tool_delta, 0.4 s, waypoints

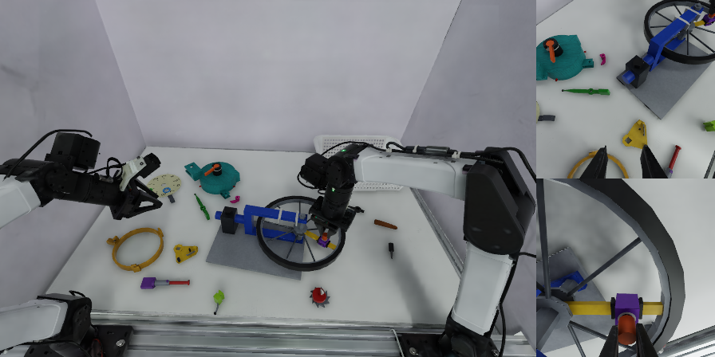R 170 565 424, -1 100 0, 83 1 -56, 14. L -264 455 429, 60 67 43, 57 1 -82, 22. Camera 666, 2 66 75, 100 -2 0

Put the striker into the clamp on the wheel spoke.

R498501501499500574494 L500500500500500500499
